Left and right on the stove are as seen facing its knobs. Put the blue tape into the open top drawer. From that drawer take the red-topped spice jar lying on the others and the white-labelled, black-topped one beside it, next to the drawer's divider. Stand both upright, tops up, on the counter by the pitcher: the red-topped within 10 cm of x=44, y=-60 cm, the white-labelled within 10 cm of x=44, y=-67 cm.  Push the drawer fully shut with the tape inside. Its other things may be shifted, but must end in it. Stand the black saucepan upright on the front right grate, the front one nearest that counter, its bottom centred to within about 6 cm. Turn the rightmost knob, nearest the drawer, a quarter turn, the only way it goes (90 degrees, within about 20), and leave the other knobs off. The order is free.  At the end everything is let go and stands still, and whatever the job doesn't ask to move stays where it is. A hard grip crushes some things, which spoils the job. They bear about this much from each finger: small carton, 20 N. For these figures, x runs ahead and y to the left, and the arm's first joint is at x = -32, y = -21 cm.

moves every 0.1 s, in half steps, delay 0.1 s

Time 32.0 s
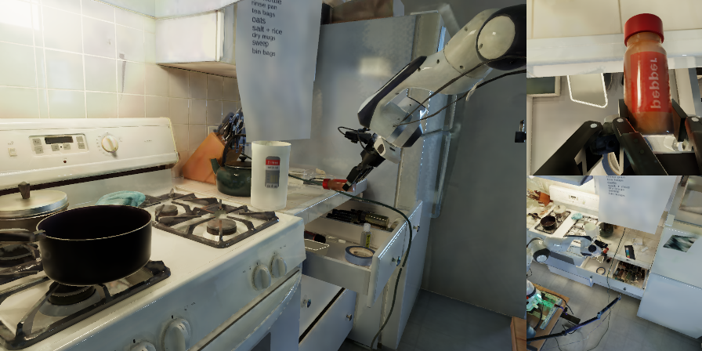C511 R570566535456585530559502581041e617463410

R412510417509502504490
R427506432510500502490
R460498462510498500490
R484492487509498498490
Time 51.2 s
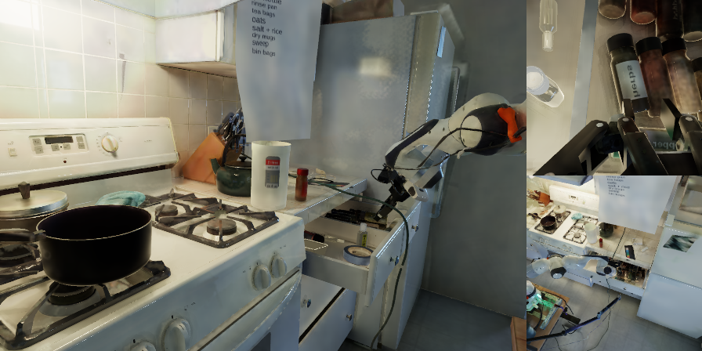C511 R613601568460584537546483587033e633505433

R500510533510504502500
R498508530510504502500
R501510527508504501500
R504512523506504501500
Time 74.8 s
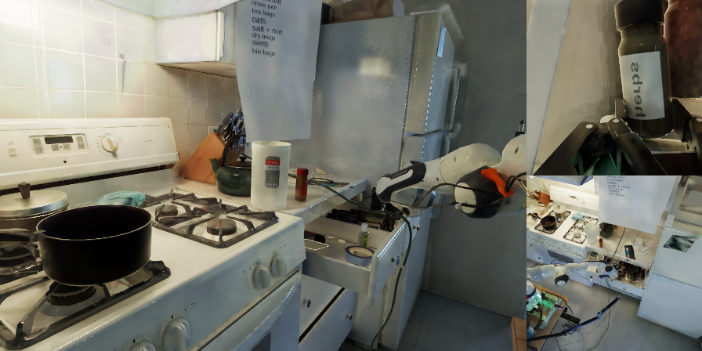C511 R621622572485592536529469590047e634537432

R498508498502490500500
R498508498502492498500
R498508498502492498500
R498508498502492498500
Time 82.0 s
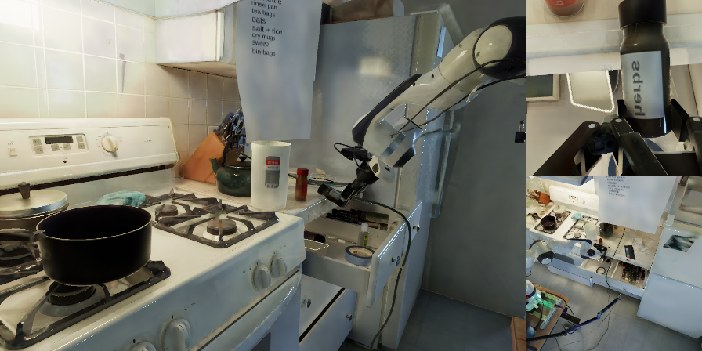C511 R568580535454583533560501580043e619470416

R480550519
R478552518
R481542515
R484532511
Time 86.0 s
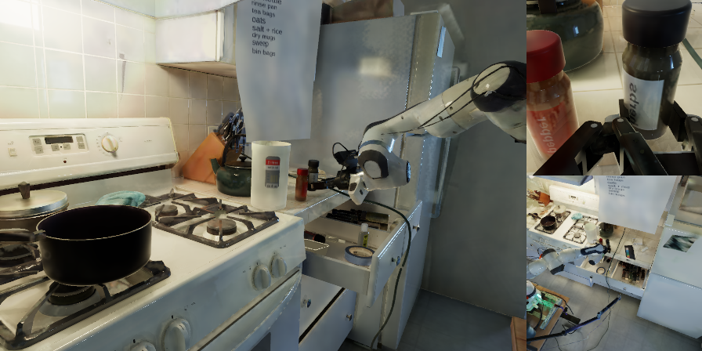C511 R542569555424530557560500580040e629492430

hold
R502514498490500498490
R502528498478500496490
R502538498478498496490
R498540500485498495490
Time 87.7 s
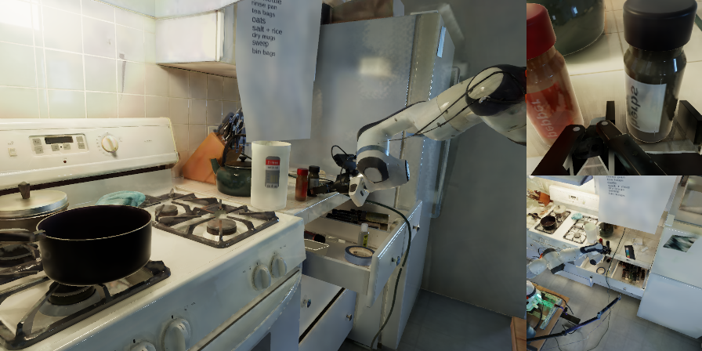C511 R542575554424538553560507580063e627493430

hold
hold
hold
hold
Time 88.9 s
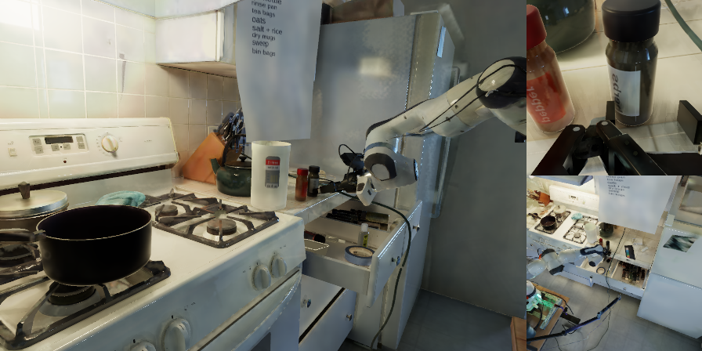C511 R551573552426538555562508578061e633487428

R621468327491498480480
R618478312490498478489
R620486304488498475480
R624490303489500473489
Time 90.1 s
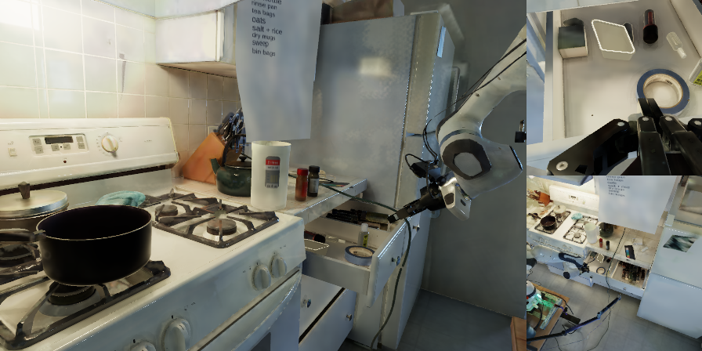C511 R598579491443565550567501574004e642447394

R524594423
R500606457
R487604481e517554583
R484600497e511560583
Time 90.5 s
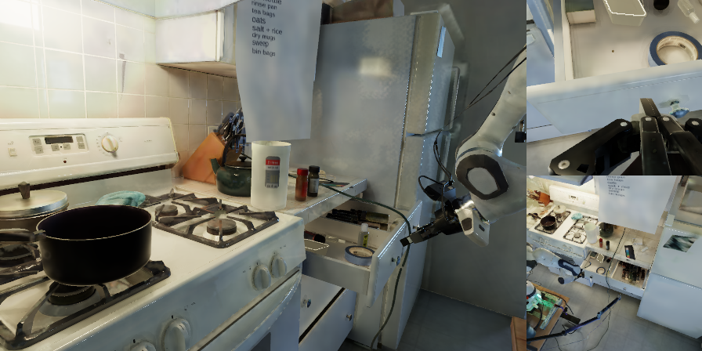C511 R601592479444566550567501574000e644448396

R489570506
R496540509
R502514513504504499500
R508500512506504499500
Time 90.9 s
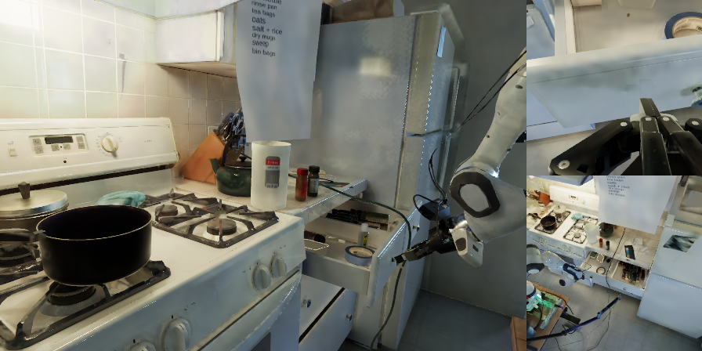C511 R599603478443566549566503575000e645455405

R509496508506504499500
R509498504504504499500
R508498499
R504498499
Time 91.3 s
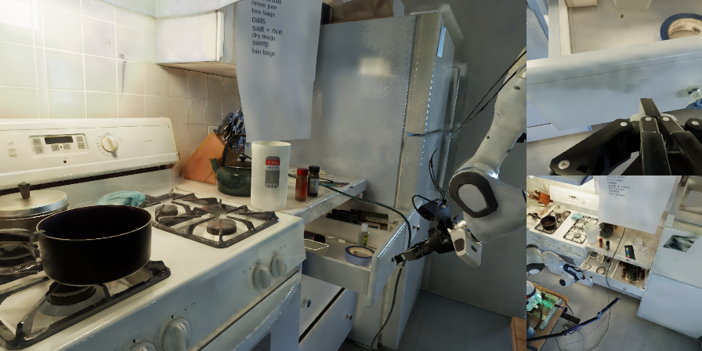C511 R599603479444565550567501574000e645455406

R501496496
R499498496
R499498494
R499498494
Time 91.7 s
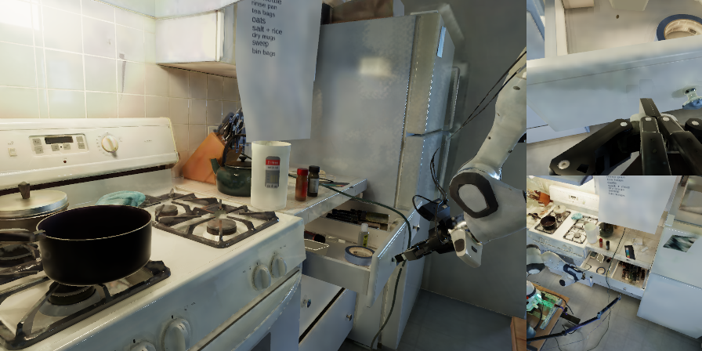C511 R600603480444565551568501573000e645455406

R501498494
R501498496
R502496498
R502496500
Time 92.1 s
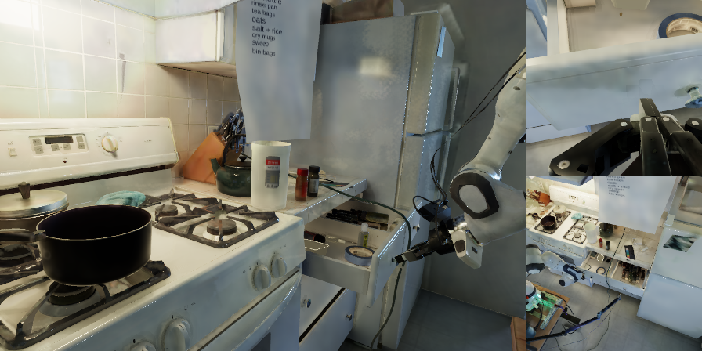C511 R599603479444565551568501573000e645455406

R502496500
R500496500
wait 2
R482498511
R465500522
R438500539
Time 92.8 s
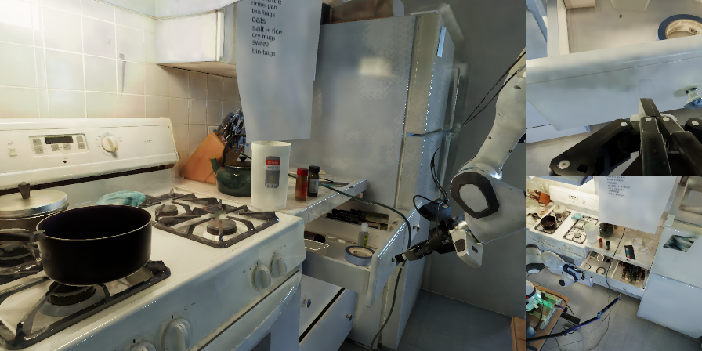C511 R599602479444565551568500574000e644455405

R419502554
R398508569
R380514579
R359516594
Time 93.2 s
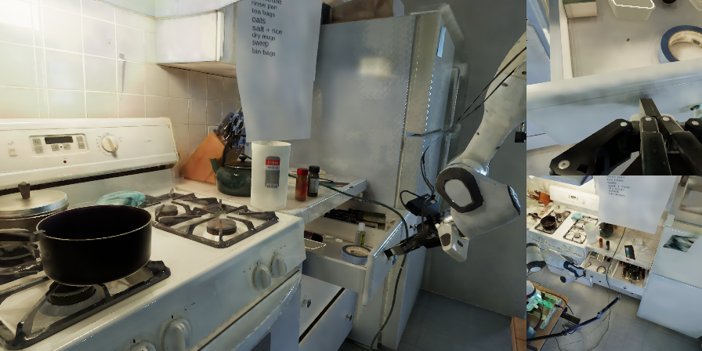C511 R591600484445565552568500573000e641456407

R347516602
R345516603e433580567
R347518604e429584564
R351522601
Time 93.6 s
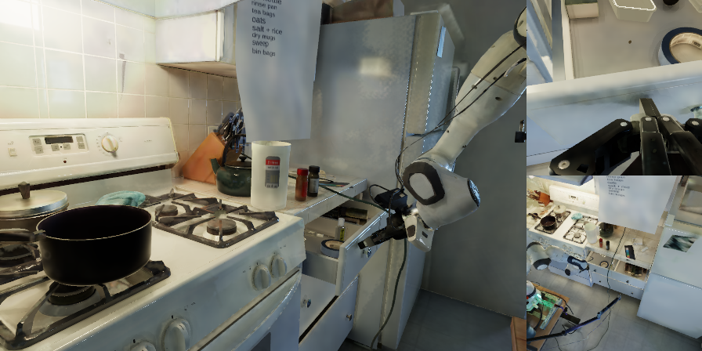C511 R573600495444564552567499574000e633462412

R357526600
R371528594496504501500
R384530588496506501500
R404532578494506501500
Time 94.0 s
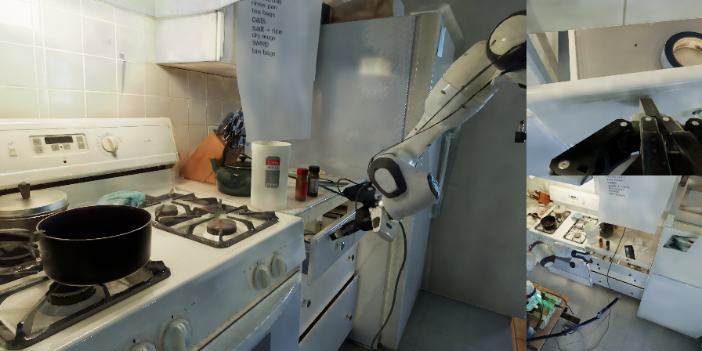C511 R554599506443564552566498575000e624470418

R420534569494506501500
R436534559494506501500
R448534551494506499500
R455532547492506499500
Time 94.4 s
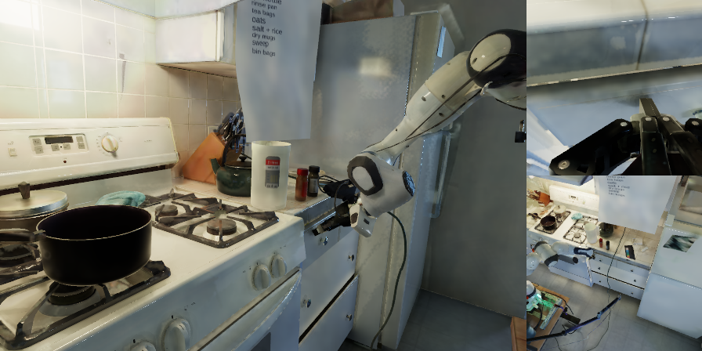C511 R542599513442563552566498575000e618478421

R459532543492504499500
R469530535494504499500
R480528529494504501500e481546515
R483526523496504501500
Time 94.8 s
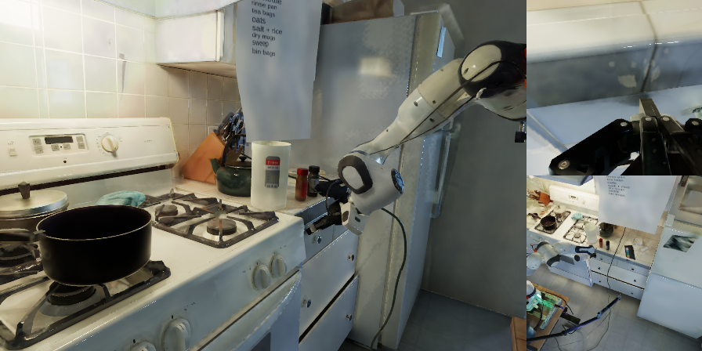C511 R539600516443564551566499575000e616482423

R482522523
R480520521
R480518521
R480518521
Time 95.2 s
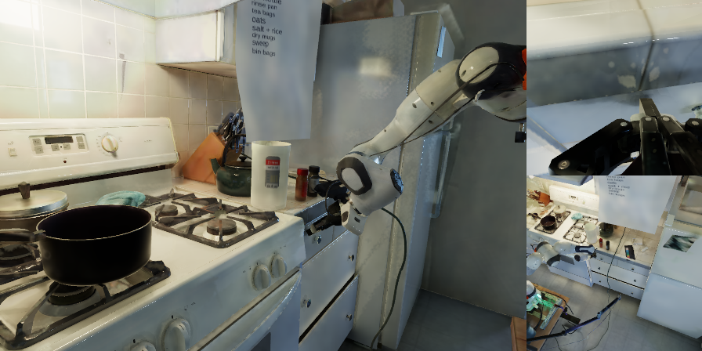C511 R539601517444565551567499574000e615483423

R480516521
R504514501499502504500
R528510483501502506500
R564504451502502509500
R600498421502500509500
R609486382504498509514
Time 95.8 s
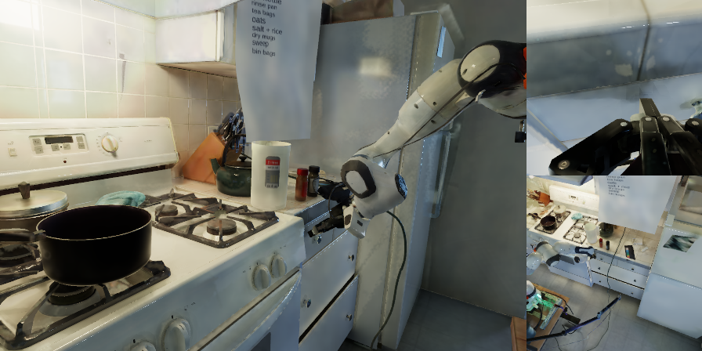C511 R542602515442563552567500574000e617480422

R606474355508496514505
R570468330513494519512
R537468312516490521500e526400424
R503468305518488524516e509420428
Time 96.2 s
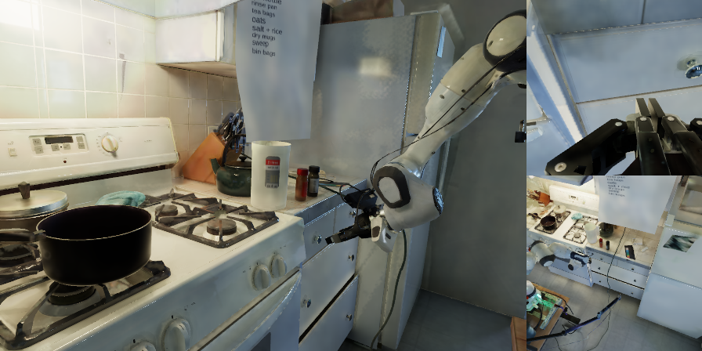C511 R553600498436555554565501576012e624468416

R483470306520488524508
R465472315518490522511
R455474325518490522505
R436478338517492519506
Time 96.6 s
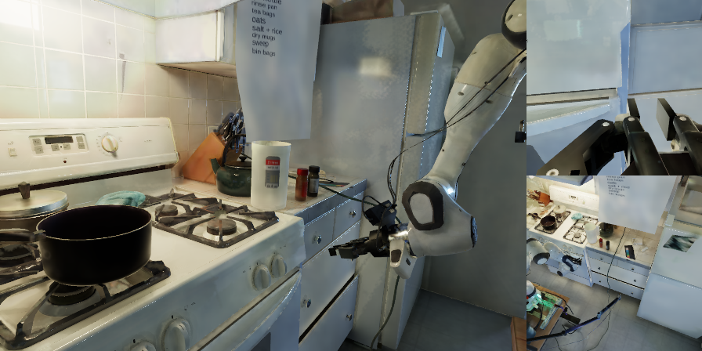C511 R550596471426540555560502580027e624459408

R424482350515492517500
R412488362514492515500
R404492370512492514500
R414500395508494512500
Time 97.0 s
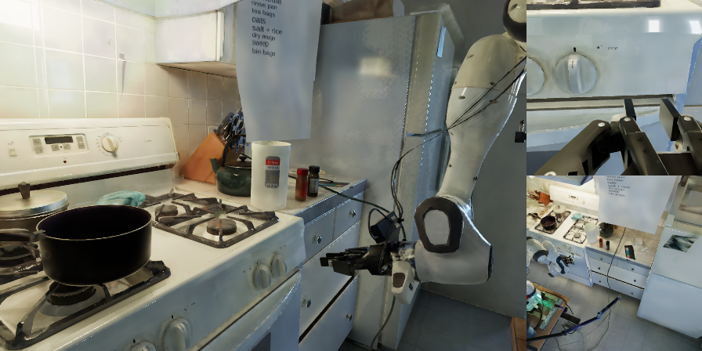C511 R539592448421528554557500582031e620458406

R426510415504496511500e483544539
R454516451501498506500e497540540
R475520479
R492520499
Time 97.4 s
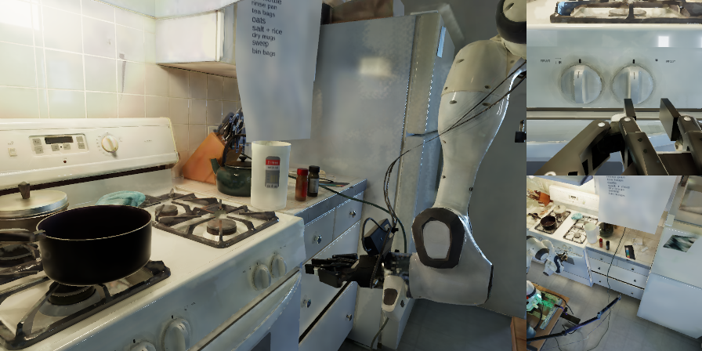C511 R529590435417522552553499585031e615460406

R495516505
R491514502
R488512500
R488514500
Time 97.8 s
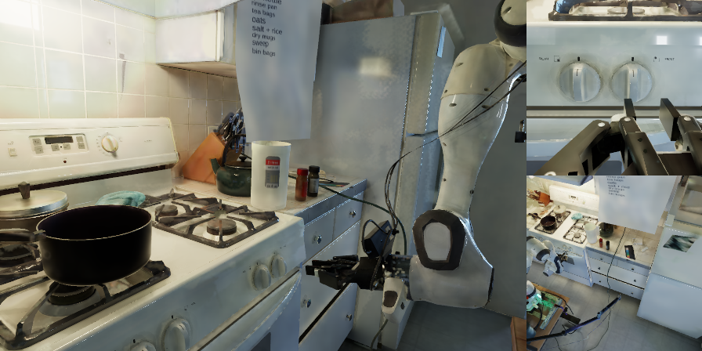C511 R529591435418522553554499584031e616462408

R489512502
R493510503
R496506501
hold
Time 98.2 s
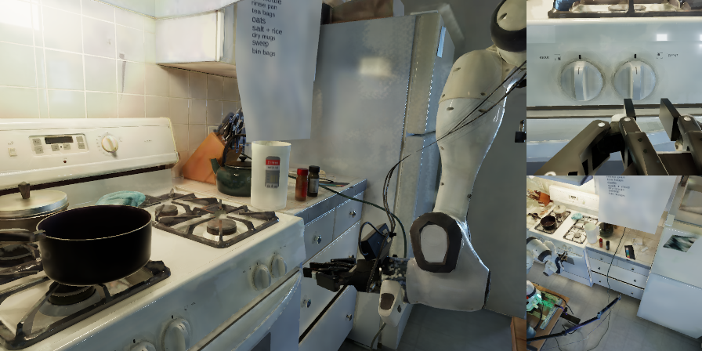C511 R528593435418522553555500584031e617464410

hold
R502496498
R502496498
R502496498
R502496498
R502496498
R502496498
R502496498
R502496498
R502496498
R502496498
R502496498
R502496498
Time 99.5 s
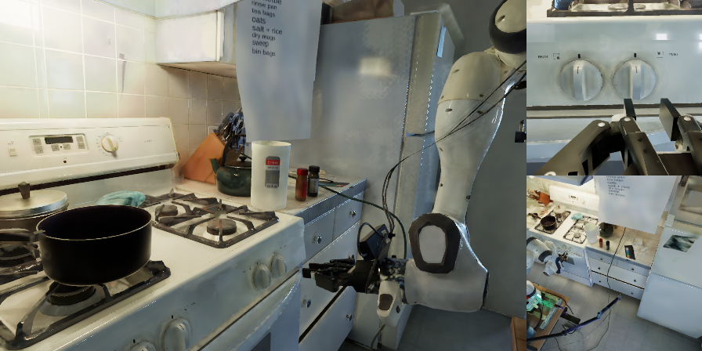C511 R528593436418522553555500584031e617464411

hold
hold
R482506509
R464512520
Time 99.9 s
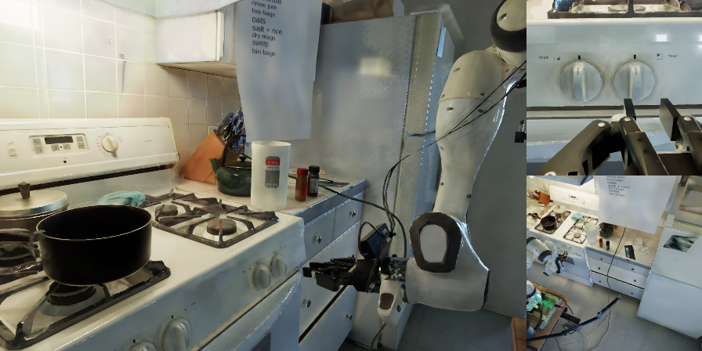C511 R528592436418521553555500584031e617464410

R444518530
R428526539e498552544
R426532537e503562551
R433538534
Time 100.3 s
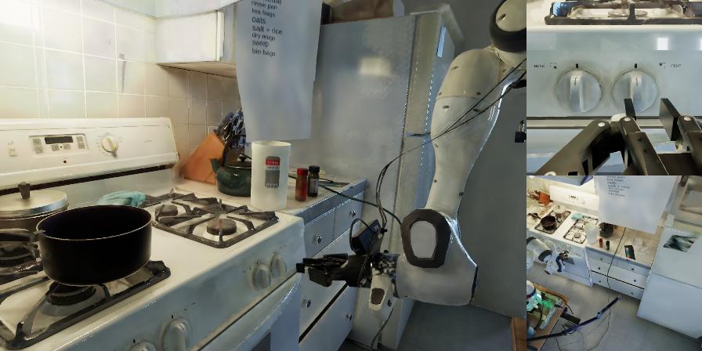C511 R523591439417521553554499584031e616465411

R447540533
R456540530
R467534522e516556548
R477530516e517548542
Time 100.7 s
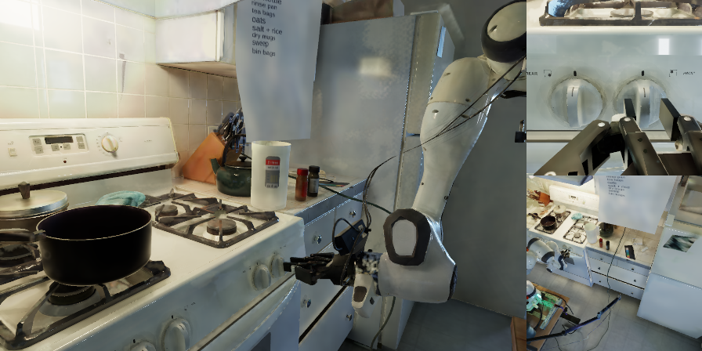C511 R516593442417521552553499585031e616469414

R484526511
R488524510
R489522506
R487520506
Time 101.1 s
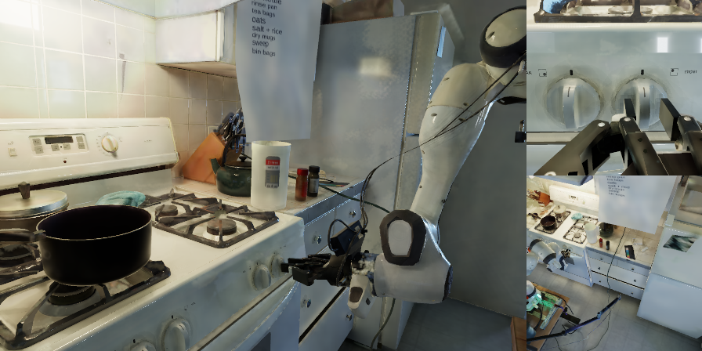C511 R515594443418521553554499584031e617472417

R487518504
R491514504
R495510503
R500504500
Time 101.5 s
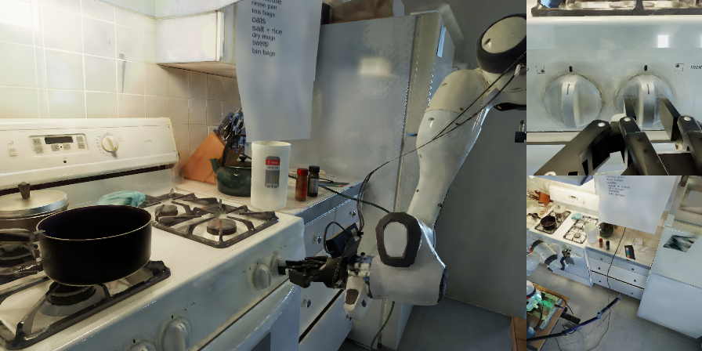C511 R514596444418522553554500584031e618474419

hold
R502496498
R502494498
R502494498
R502494498
R502494498
R502494498
R502494498
R502494498
R502496498
R502496498
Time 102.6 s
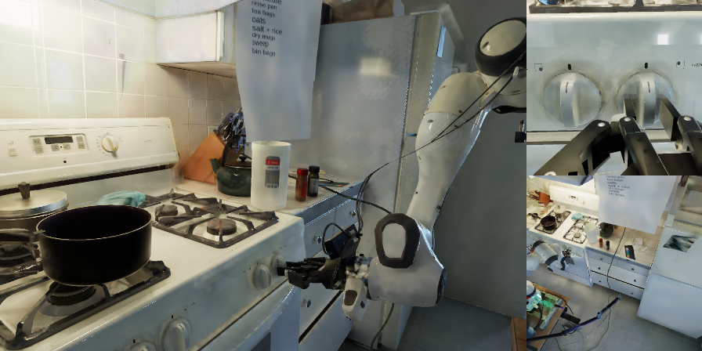C511 R513597444418522553554500584031e618475420

R503498496
R503498496
hold
hold
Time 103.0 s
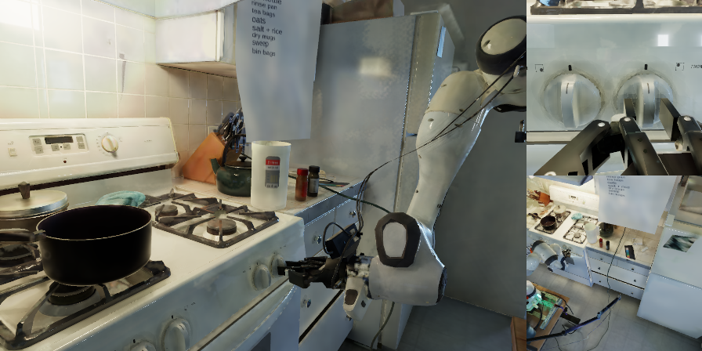C511 R514596444418522553554500584031e618475419

hold
hold
hold
R500500502500502500470
R500500502500502500470
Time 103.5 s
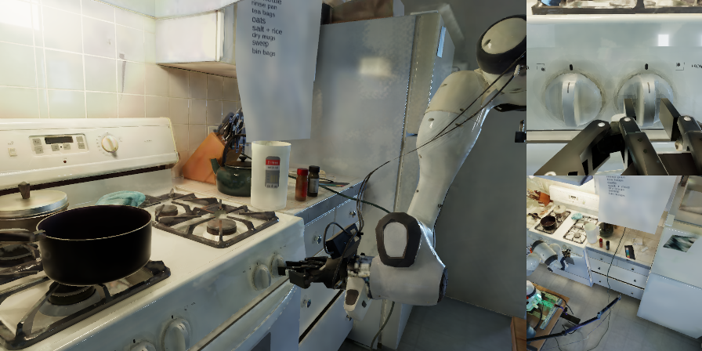C511 R514596444418522553554500584029e618474419

R500500502500502500473
R500500502500502500483
R498500498500500500490
R498500498500500500490
